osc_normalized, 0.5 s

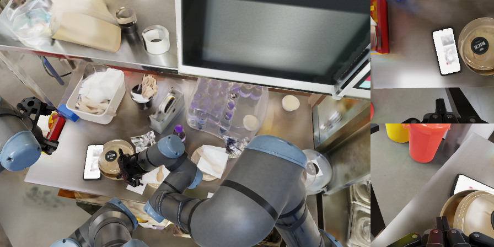R 295 286 72, -24 66 -71, 81 53 23, 4. L 290 470 275, 3 0 -100, 0 -100 0, 0. Camera 77 -6 1040, 45 8 -89, 17 -99 0

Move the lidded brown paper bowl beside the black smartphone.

[0.000, 0.000, -0.023, 0.000, 0.000, 0.000, 1.00, 0.000, 0.000, 0.000, 0.000, 0.000, 0.000, 1.00]
